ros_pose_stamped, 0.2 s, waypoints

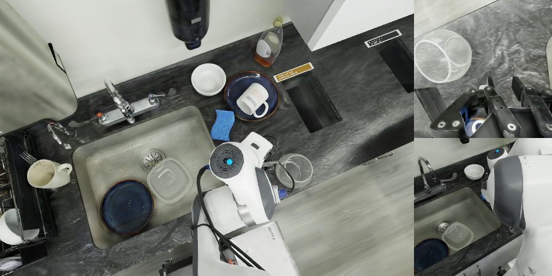R 420 -305 114, -2 -37 -93, 28 89 -36, 35. Camera 359 -116 884, 26 -10 -96, -36 -93 0
pose: {position: {x: 0.4200, y: -0.3051, z: 0.1135}, orientation: {x: 0.141, y: 0.972, z: -0.186, w: 0.017}}
gripper: {position: 0.0349}

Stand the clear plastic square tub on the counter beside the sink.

pose: {position: {x: 0.4199, y: -0.2668, z: 0.1057}, orientation: {x: 0.129, y: 0.975, z: -0.182, w: 0.003}}
gripper: {position: 0.0346}
